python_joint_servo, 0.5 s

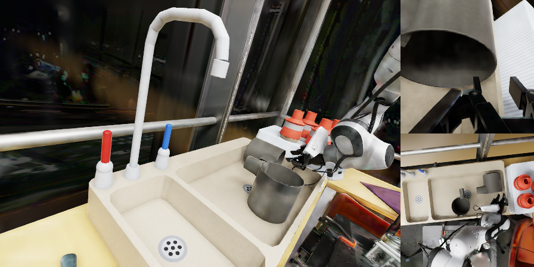R joints 11 36 -41 -128 158 138 -12, 567 -328 129, 81 -30 -50, 10 -78 62, 41. Camera 313 576 428, 64 -69 -34, -66 -72 23
arm.servo_j([0.188, 0.633, -0.713, -2.236, 2.764, 2.412, -0.204])
arm.gripper.move(0.041)

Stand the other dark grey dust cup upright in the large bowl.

arm.servo_j([0.190, 0.618, -0.711, -2.245, 2.765, 2.419, -0.210])
arm.gripper.move(0.040)
